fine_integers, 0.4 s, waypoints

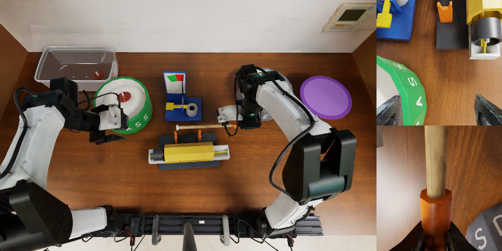R 335 -195 110, -4 -7 -100, 100 7 -4, 19. L 288 221 178, 16 -56 -82, -99 -10 -13, 64. Camera 43 1 785, 39 1 -92, 1 -100 0
33483,-19451,10987,21292,22838,-1145,1949,28787,22066,17846,19916,-18677,7501,6412

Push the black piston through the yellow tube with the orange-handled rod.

31722,-13822,10358,21178,22232,-103,866,23490,16933,17178,19807,-18034,7753,6418
